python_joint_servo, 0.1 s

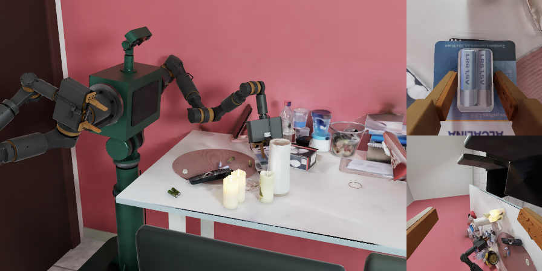R joints 158 12 110 145 108 -89 -32, 181 -499 368, 93 -2 -37, -37 0 -93, 72. L joints -147 -125 108 -66 4 108 21, 596 79 86, 22 -20 -95, -83 -56 -7, 33. Camera 954 -1676 814, -32 88 -34, 94 34 0
right.servo_j([2.763, 0.217, 1.921, 2.535, 1.880, -1.548, -0.565])
right.gripper.move(0.072)
left.servo_j([-2.568, -2.181, 1.887, -1.157, 0.073, 1.886, 0.368])
left.gripper.move(0.033)

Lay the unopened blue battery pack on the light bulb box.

left.servo_j([-2.626, -2.120, 1.736, -1.142, 0.186, 1.791, 0.172])
left.gripper.move(0.026)
